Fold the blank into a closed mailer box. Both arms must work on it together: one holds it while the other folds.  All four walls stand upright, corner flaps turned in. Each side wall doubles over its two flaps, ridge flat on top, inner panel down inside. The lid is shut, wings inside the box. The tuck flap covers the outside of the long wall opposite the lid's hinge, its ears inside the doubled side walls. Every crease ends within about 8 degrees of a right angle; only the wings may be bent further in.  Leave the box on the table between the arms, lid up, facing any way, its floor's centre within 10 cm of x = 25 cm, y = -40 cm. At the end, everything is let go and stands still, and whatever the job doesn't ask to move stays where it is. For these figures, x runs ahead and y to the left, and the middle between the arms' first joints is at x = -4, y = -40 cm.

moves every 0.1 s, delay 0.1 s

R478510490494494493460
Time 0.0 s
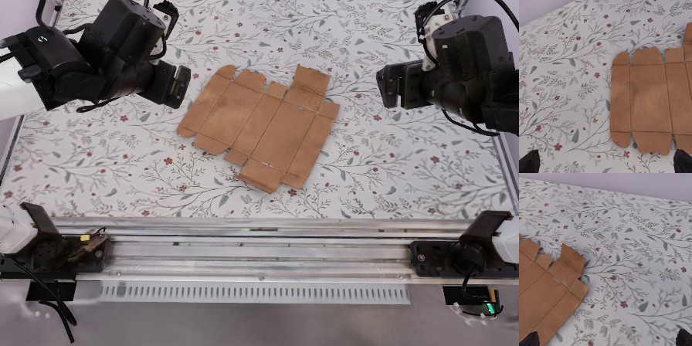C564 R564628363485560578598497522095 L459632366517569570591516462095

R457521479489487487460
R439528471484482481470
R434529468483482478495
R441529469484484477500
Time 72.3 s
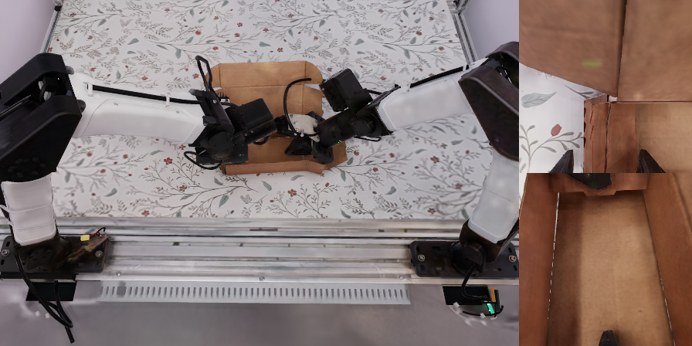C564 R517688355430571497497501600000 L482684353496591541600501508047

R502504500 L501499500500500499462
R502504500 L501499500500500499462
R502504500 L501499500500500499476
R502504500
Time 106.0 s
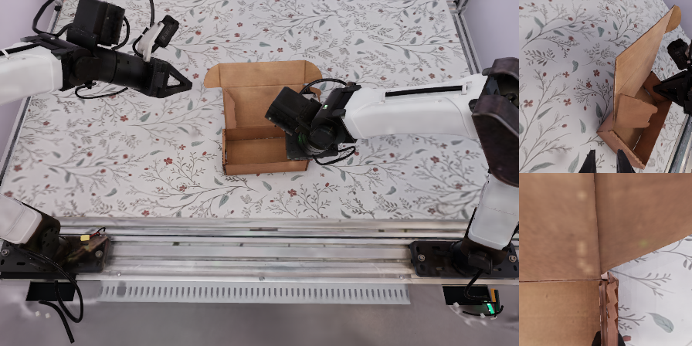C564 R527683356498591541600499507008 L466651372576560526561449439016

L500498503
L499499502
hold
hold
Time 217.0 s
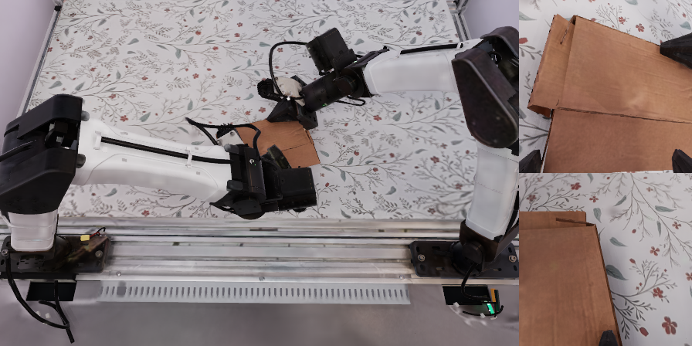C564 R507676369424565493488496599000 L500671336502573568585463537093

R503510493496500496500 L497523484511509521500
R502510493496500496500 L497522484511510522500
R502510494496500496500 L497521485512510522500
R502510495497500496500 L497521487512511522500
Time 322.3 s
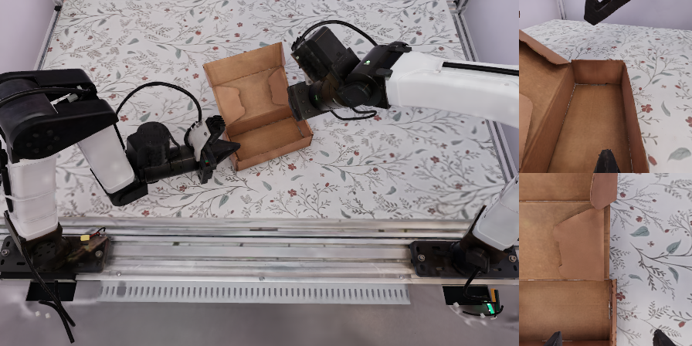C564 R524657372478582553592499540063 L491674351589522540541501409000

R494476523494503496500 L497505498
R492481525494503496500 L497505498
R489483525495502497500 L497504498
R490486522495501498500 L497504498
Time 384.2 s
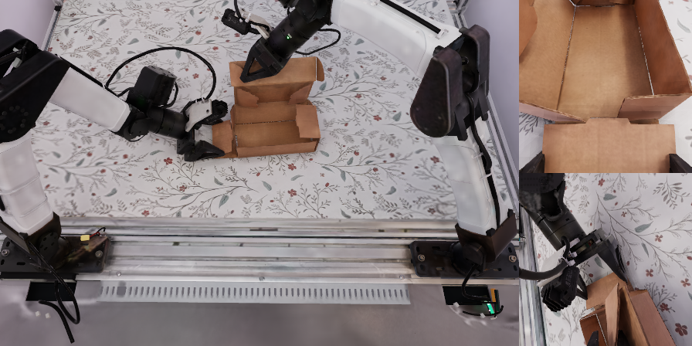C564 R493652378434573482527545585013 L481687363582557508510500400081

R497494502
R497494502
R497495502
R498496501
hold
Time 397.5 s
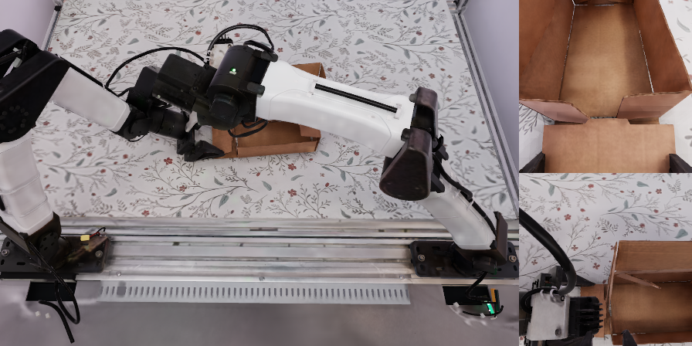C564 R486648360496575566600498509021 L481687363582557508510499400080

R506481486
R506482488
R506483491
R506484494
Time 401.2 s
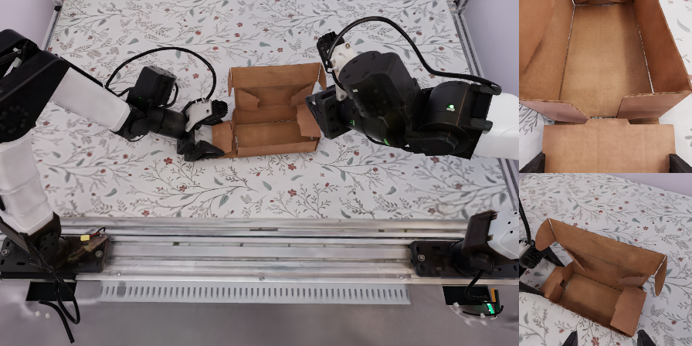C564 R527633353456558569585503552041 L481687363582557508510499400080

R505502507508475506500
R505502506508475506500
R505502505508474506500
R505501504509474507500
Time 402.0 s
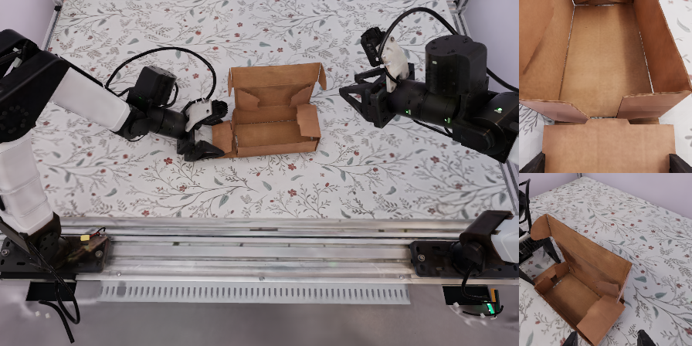C564 R541635361434546560568502573041 L481687363582557508510499400080

R505500498511471507500
R504501497511471508500
R503505497511471508500
R502510498510471507500
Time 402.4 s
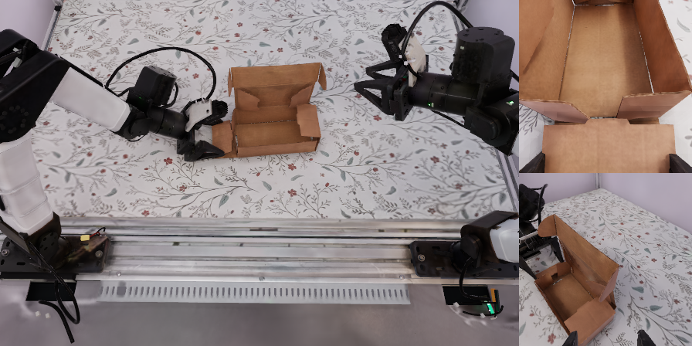C564 R547635365424539552556499583041 L481687363582557508510499400080

R503510498510471507500
R501513499511471508500
R500517501511471508500
R498520502512472509500
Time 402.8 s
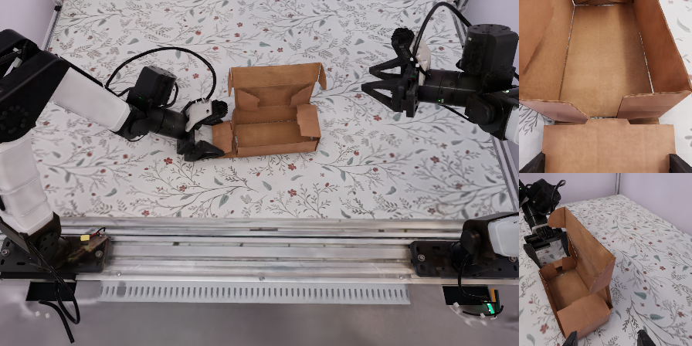C564 R551640369415534540541497591041 L481687363582557508510499400080

R499520503512472509500
R499516505514473510500
R499513507515474510500
R498513507516474511500
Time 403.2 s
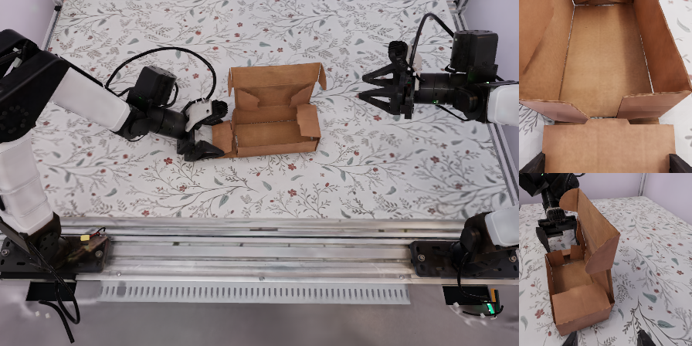C564 R551650373408530525524495597041 L481687363582557508510499400080

R499516506515475511500
R499513501511478511500
R500511497508481511500
R500507492505484511500
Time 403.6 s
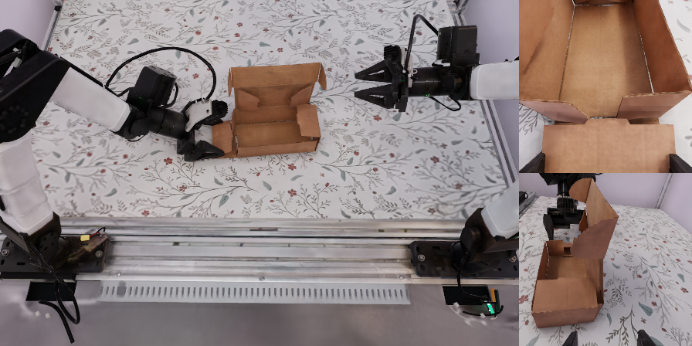C564 R551657379404526512508484598041 L481687363582557508510499400080

R500506493504485511500
R501508494502486511500
R502509494501487511500
R502509493499488511500
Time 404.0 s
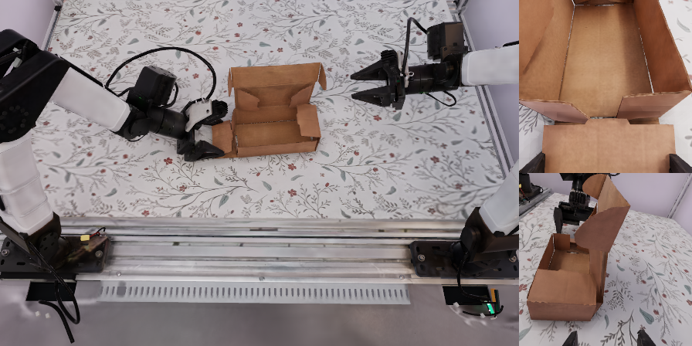C564 R550660381403524503497477597041 L481687363582557508510499400080

R503508492498489512500
R499504491497492512500
R496500490495495512500
R494497489494498512500
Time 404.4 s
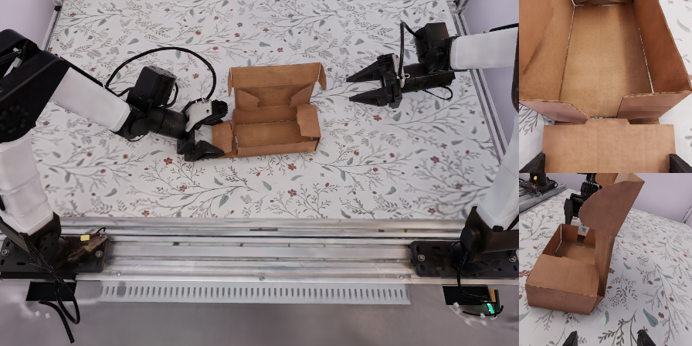C564 R549664382403525495488474596041 L481687363582557508510499400080

R491496490494498512500
R490494492494498512500
R487491493495497512500
R486490493495497511500
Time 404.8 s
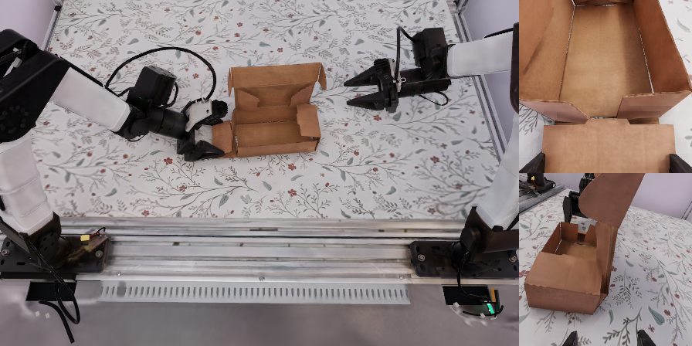C564 R548667382403524495490477597041 L481687363582557508510499400080

R487490492495497511500
R488490492496497510500
R489489492497496510500
R489489492497496509500
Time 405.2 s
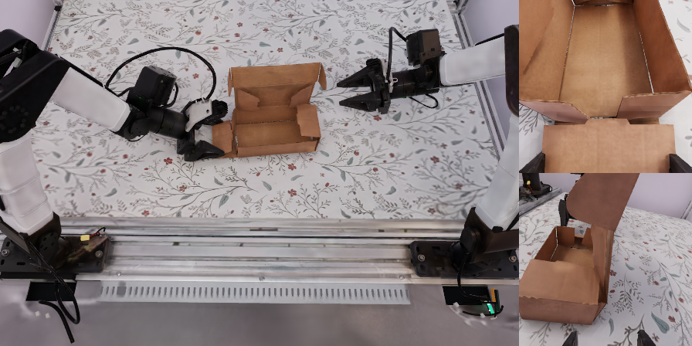C564 R544668382403522496491479597041 L481687363582557508510499400080

R489491492497495509500
R491493490497495508500
R495494489497495507500
R498496488497495507500
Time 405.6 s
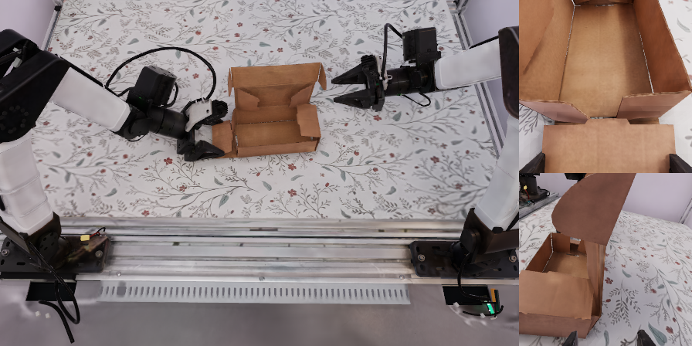C564 R541666383402520496492479597041 L481687363582557508510500400080

R500497487496495506500
R500498487496495506500
R500498487496495506500
R500498487496495506500
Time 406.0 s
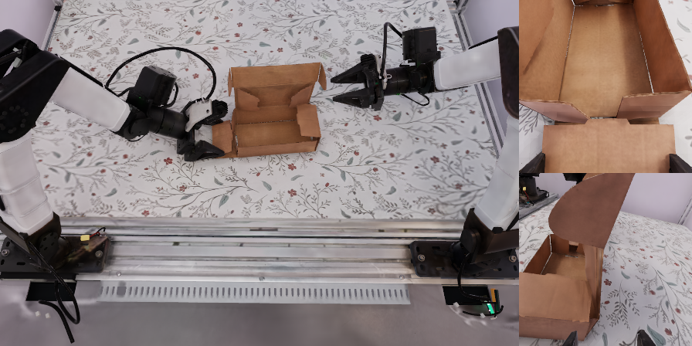C564 R541666383402520496492479597041 L481687363582557508510500400080

R500497489497496506500
R500496493499496505500
R500497496499497504500
R500498499
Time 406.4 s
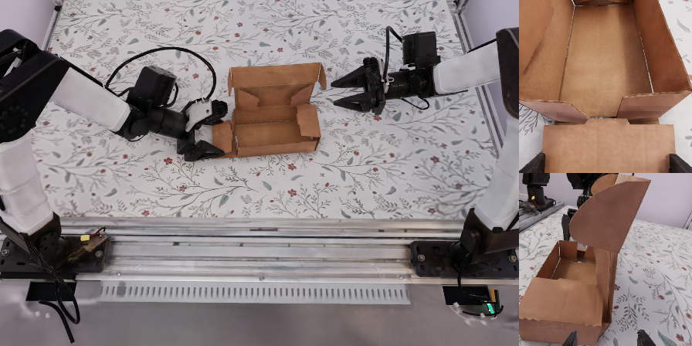C564 R541665380401516493490481598041 L481687363582557508510500400080

hold
R500502502
R500502503
R500502503
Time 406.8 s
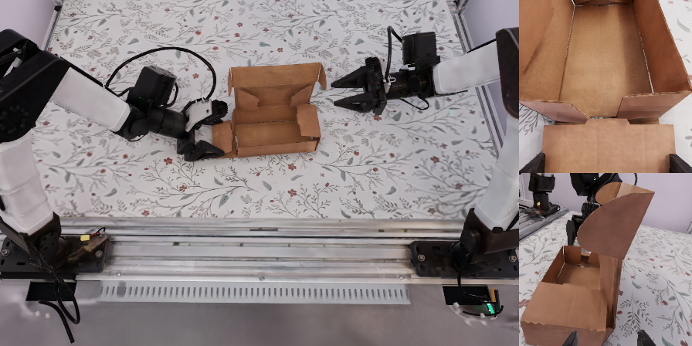C564 R541665379401513491489482598041 L481687363582557508510500400080

R500500503
R500499503
R500500503
hold
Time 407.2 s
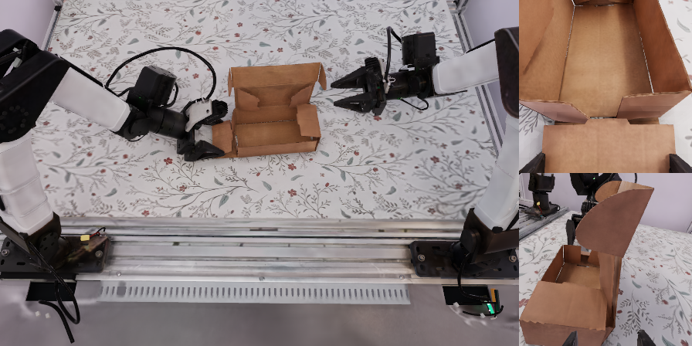C564 R541665379401513491489482598041 L481687363582557508510500400080

hold
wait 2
R496502502498501499500
R491504504495500499500
R484504503495500498500
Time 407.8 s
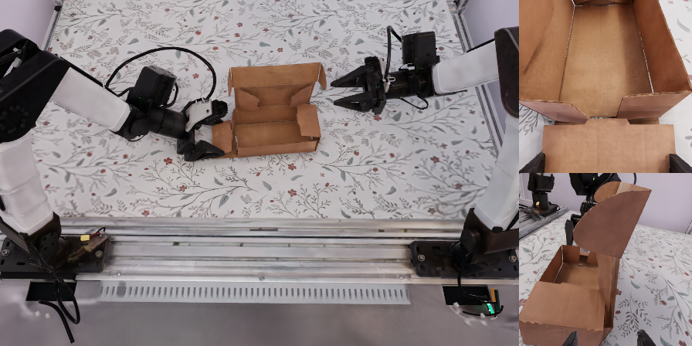C564 R541665380401513491489482598041 L481687363582557508510500400080

R478504501496500498500
R482501500
R483501501
R486503501499503499500
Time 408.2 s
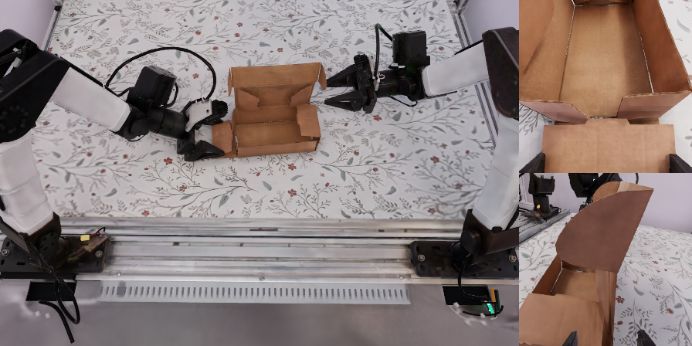C564 R535665380401513489487484598041 L481687363582557508510500400080

R487505500498503498500
R487506498498502498500
R488506498498502498500
R489506498498502498500
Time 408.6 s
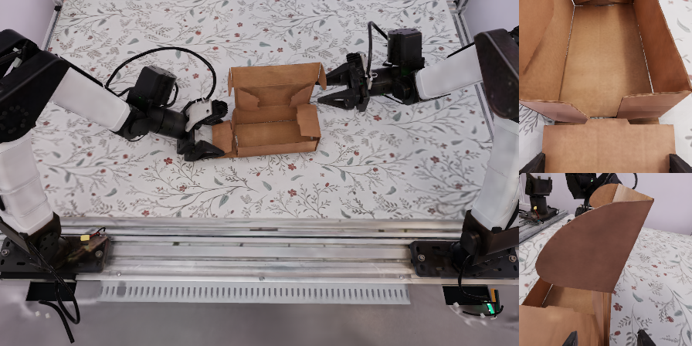C564 R531664381401513489487484598041 L481687363582557508510500400080

R492506498498503498500
R492506498498503498500
R491506498498503498500
R492506497498502498500
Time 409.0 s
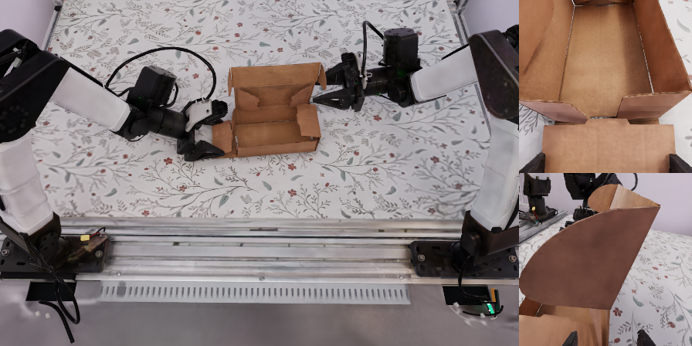C564 R529664381401513489487484598041 L481687363582557508510500400080

R494507497498502498500
R497507497498502498500
R499507498498502498500
R499507498498502498500
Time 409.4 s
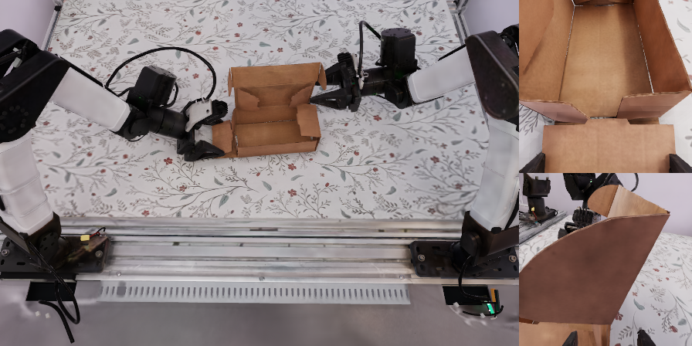C564 R527664380401513489487484598041 L481687363582557508510500400080

R499507498498502498500
R499507498498502498500
R499505498
R500502499
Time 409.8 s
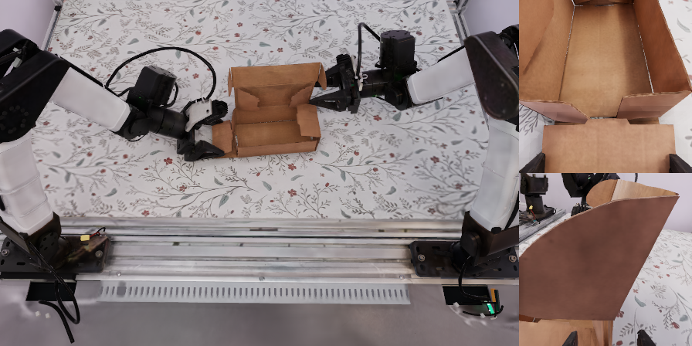C564 R527665380401514490488485598041 L481687363582557508510500400080

hold
hold
hold
hold
R498499500500500501466
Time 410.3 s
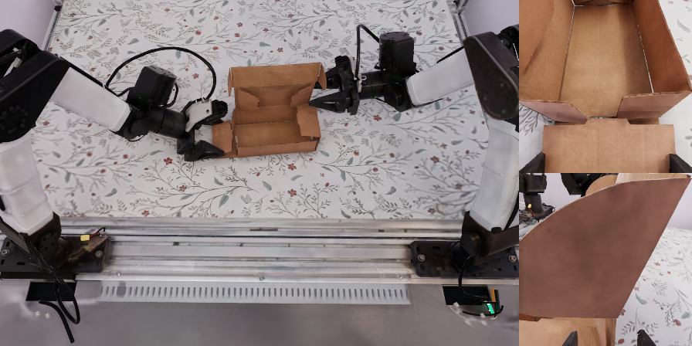C564 R527666380402515491489486598041 L481687363582557508510500400080

R495499499500500501466
R495499499500500501478
R496500499
R498500500
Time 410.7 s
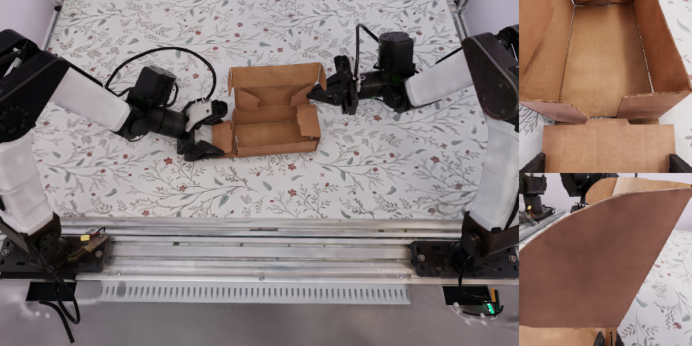C564 R526666380401514491489486598006 L481687363582557508510500400080

hold
hold
hold
hold
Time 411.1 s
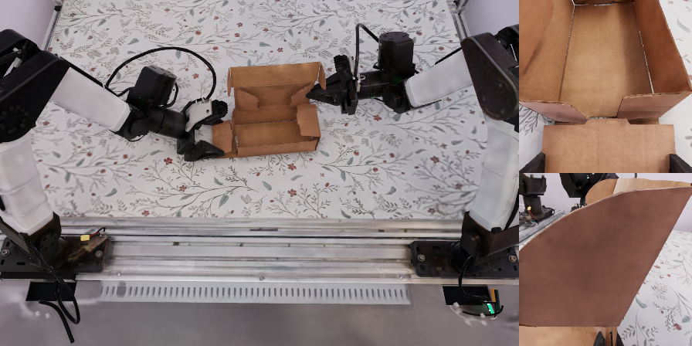C564 R526665380401514491489486598006 L481687363582557508510500400080

hold
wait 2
R499501500499500500500
R499501501497500500500
R499500501493500499500
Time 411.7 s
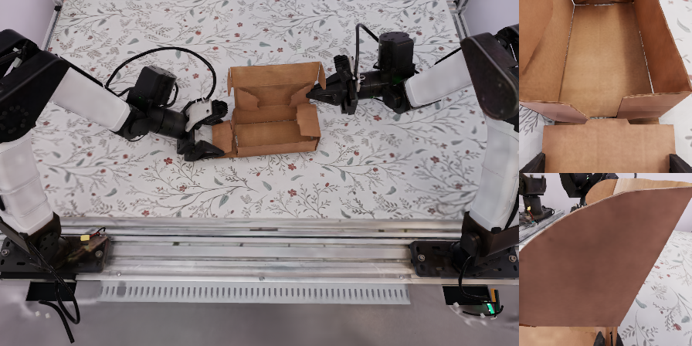C564 R526665380401514491489486598006 L481687363582557508510500400080

R499500502490499499500
R499499502486499499500
R499499503482499498500
R500499502479499498500
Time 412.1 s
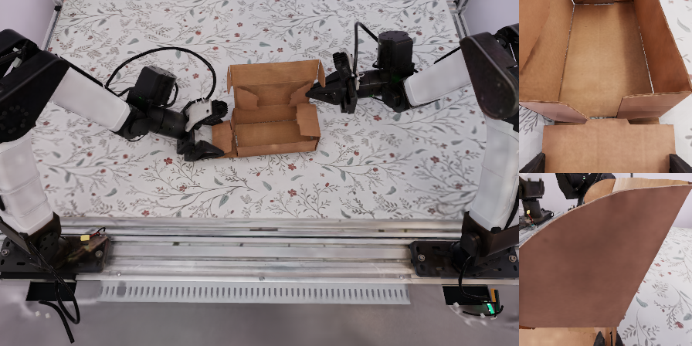C564 R526665381401514491490492599006 L481687363582557508510499400080

R500500502476499498500
R501501502474498498500
R501502501473498498500
R501502501472498498500
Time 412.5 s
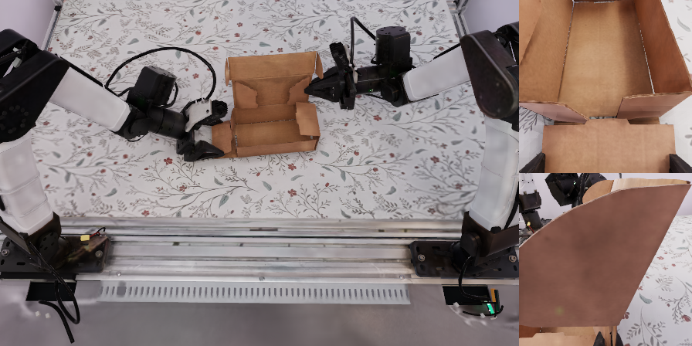C564 R525665383402514490491508599006 L481687363582557508510499400080

R502503500472498498500
R502504500471497498500
R502504499470497499500
R502504497476497499500
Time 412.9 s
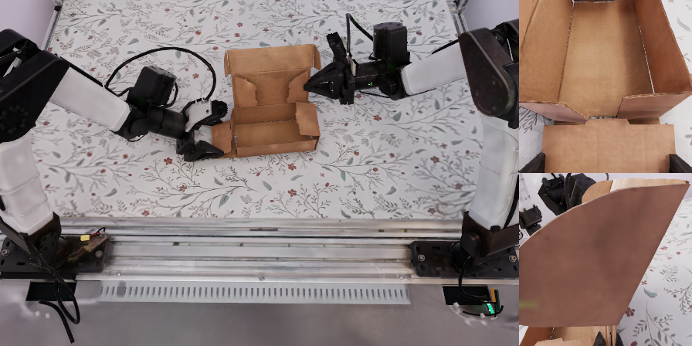C564 R525665385402514488493527596006 L481687363582557508510499400080

R502503494482497500500
R502502493488497500500
R502501493491497500500
R502501494493496500500
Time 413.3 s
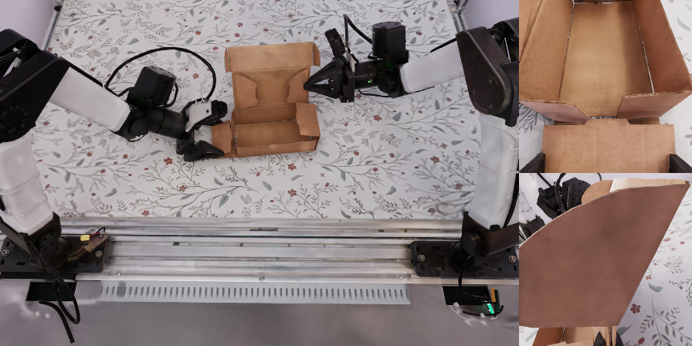C564 R525666385402514487493538592006 L481687363582557508510499400080

R502501494493496500500
R501501495495497501500
R501501496497498501500
R501500497
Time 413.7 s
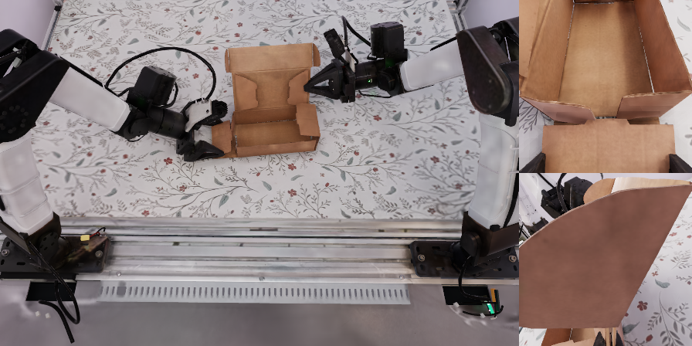C564 R525666384402513484491544589006 L481687363582557508510499400080

hold
hold
hold
R501500503494500500500
R501500506487500499500
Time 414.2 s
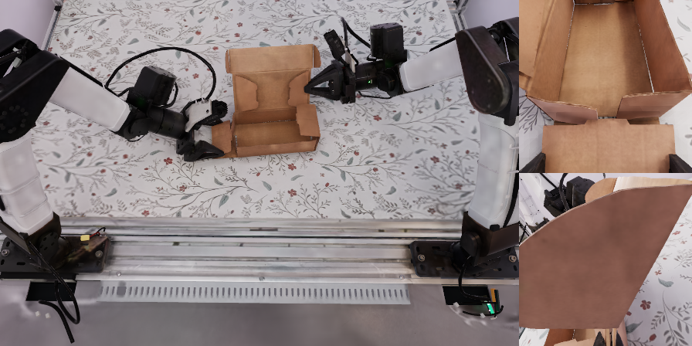C564 R525667384402513483490545589006 L481687363582557508510499400080

R501501508481500498500
R500502510477500498500
R500502510476501497500
R500502510477501497500
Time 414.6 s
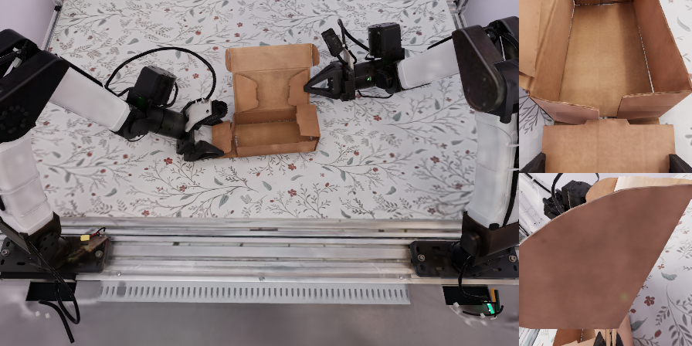C564 R525668385403511481491559580006 L481687363582557508510499400080

R500502510477501497500
R500502511478501498500
R500502510480501498500
R500501509483501498500
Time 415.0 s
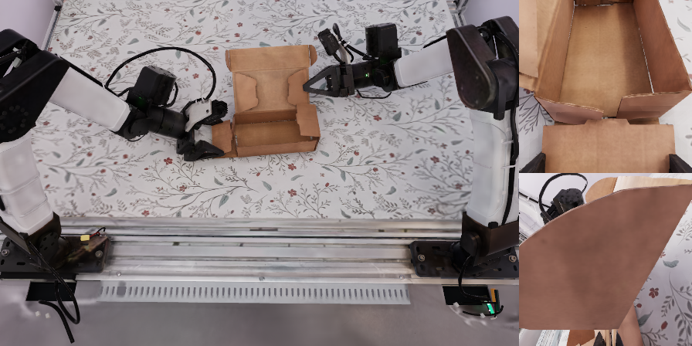C564 R525669386403509479493576565006 L481687363582557508510500400080

R500499507489501499500
R500498506494500500500
R500496505
R500496505
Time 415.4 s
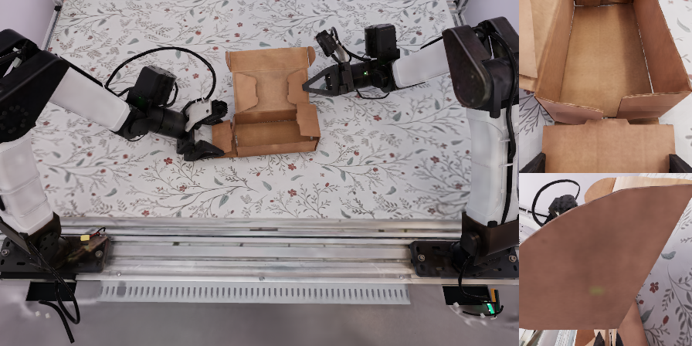C564 R525671387403509478495583555006 L481687363582557508510500400080

R500495505
R500495504
R500495504
R501496504
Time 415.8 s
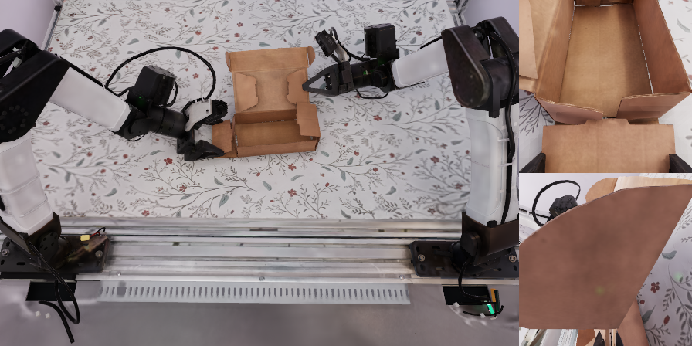C564 R525670388403508478495584554006 L481687363582557508510500400080

R501497503
R501498503 L499502498
R501499502 L498503498
R501499502 L498503498
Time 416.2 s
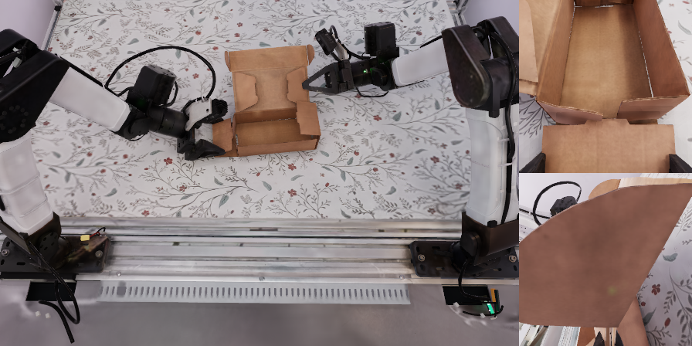C564 R525670388403508477494584554006 L482686364582556508510501400080

L498503498
R500499501503501500500 L499503497
R500500501504501500500 L499503497
R499500501505500500500 L498503498
R500501502506501500500 L498503498
R500501502504501500500 L498503498
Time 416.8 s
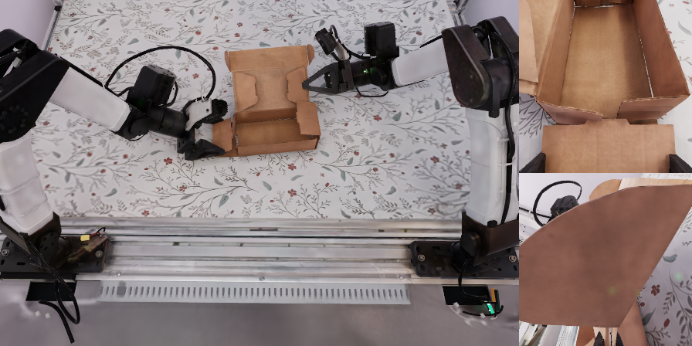C564 R525670388403508477494583556006 L482686364582556509510501400080

R500500502503501500500 L499502498
L499502498
L498502498
L498502498
L499502498
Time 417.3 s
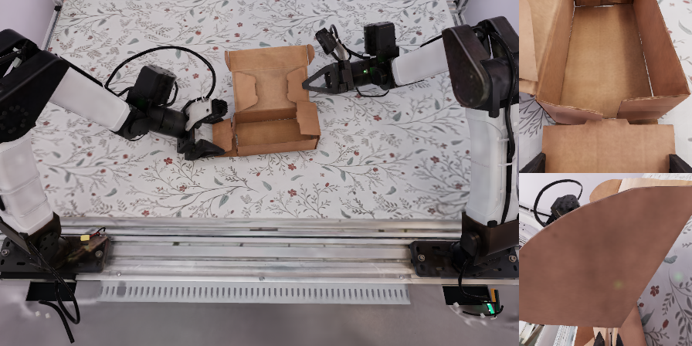C564 R525670388403508477493582557006 L481686364582556509510501400080

L499502498
L499501498
hold
hold
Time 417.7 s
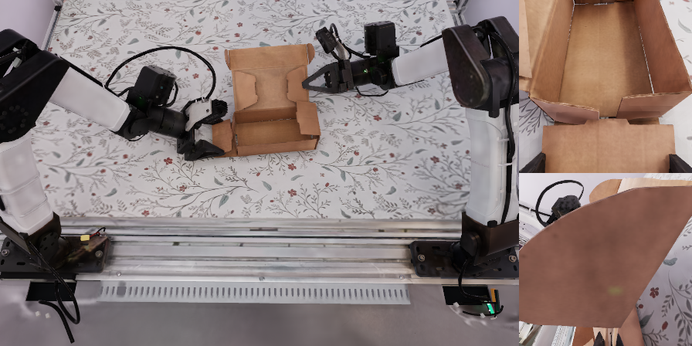C564 R525669388403508477493581559006 L481687363582557508510500400080

hold
hold
hold
hold
hold
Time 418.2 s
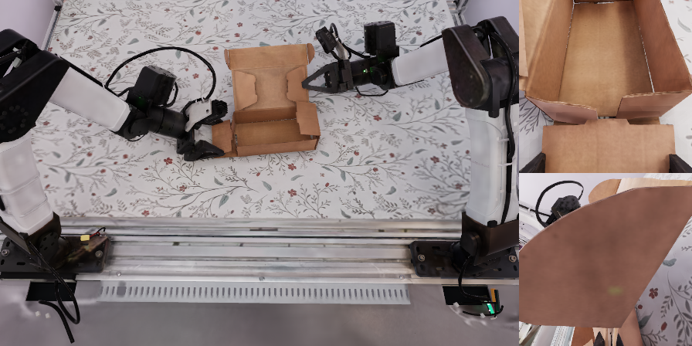C564 R525670388403508478493581559006 L481687363582557508510500400080

hold
hold
hold
hold
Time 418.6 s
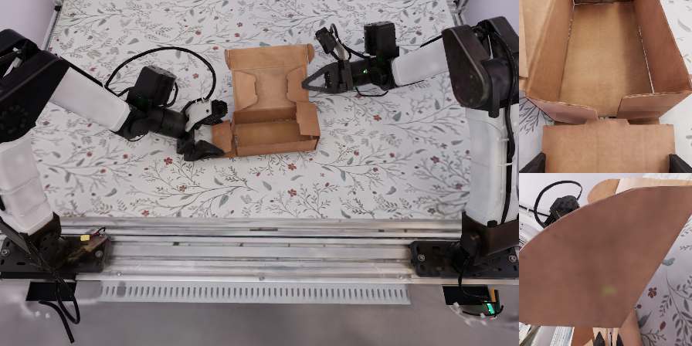C564 R525670389403508478494581559006 L481687363582557508510500400080

hold
R500501500 L500499500500500496490
R500502500 L500497500501500492490
L500495500501500487490
L502493500501501483490
L503491501501501481490
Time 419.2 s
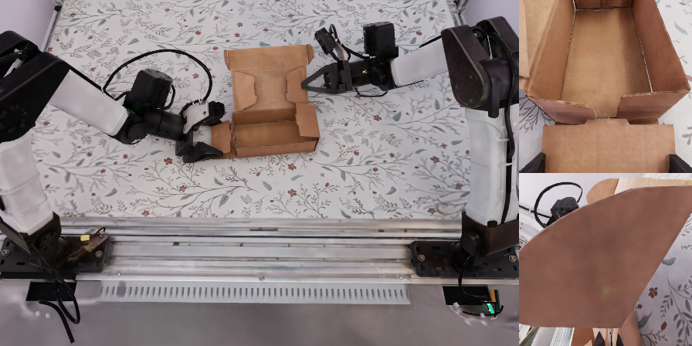C564 R524670388403508478494581559006 L481686362585553509510501401080

L503492501501501480490
L504489502501501479490
L504486502502502479490
L506483503502502480490
